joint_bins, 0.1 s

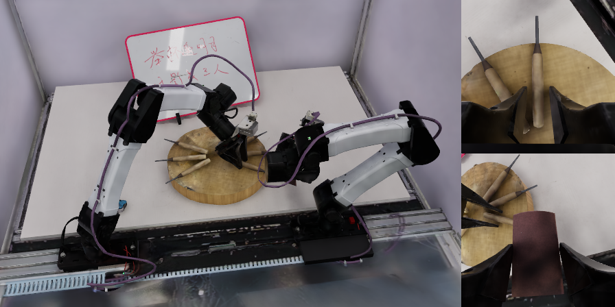R joints 87 47 35 -79 59 114, 133 -207 140, 86 -5 -52, -25 -91 -33, 66. L joints -47 126 97 -46 49 70, 235 -104 67, -44 -63 -63, -83 56 2, 28. Camera -739 62 1041, 72 -10 -69, -13 -99 0

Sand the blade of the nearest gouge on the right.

128 128 128 128 128 128 139 128 128 128 128 128 128 54
